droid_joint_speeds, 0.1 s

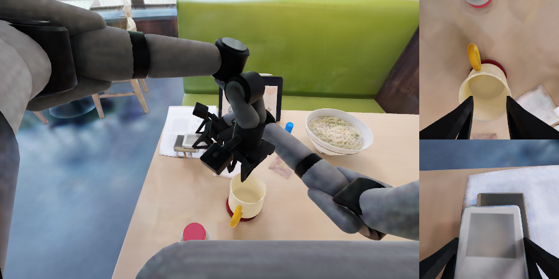R joints -19 8 -31 -87 -13 27 -60, 560 103 54, 8 77 -63, 99 -11 -2, 63. L joints -77 24 -77 -95 -20 -73 -75, 335 -4 179, -18 10 -98, 70 71 -5, 34. Torso joints 579. Base. Camera 64 60 565, 70 0 -72, 0 -100 0

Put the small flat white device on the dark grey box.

[-0.11, -0.44, 0.04, 0.67, -0.20, -0.32, 0.03, 0.76, 0.00, 0.00, 0.00, 0.00, 0.00, 0.00, 0.00, 0.62, 0.000, 0.000, 0.000, 0.00]
